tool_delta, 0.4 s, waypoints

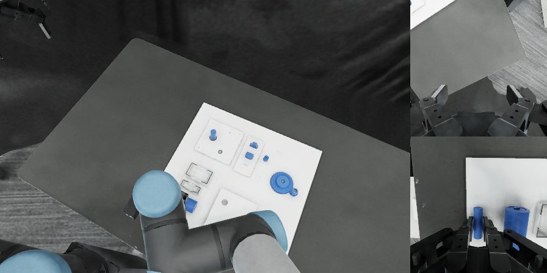R -79 736 115, 0 100 0, 45 0 89, 15. L -344 403 388, 0 100 -1, -83 -1 -56, 85. Camera 766, 0 90 43, 100 0 0

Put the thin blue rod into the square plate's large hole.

R500501495500500500485 L500500500500500500499
